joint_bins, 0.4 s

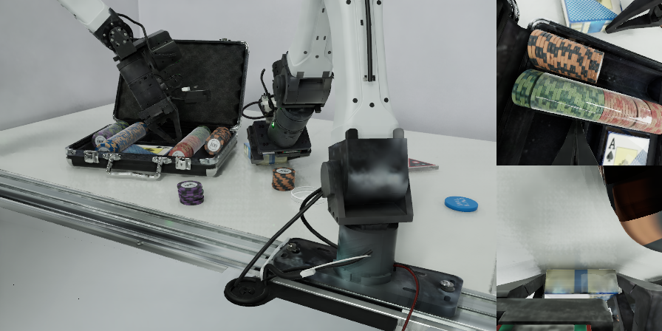R joints 36 115 53 17 -6 -6, 366 -109 13, 50 49 -71, -70 71 0, 68. L joints -39 114 68 -19 16 13, 315 85 30, 15 -47 -87, -85 -51 14, 0. Camera -497 -514 318, 84 44 -32, 47 -88 1

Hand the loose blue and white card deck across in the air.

128 128 128 128 128 128 78 141 128 136 120 123 139 0
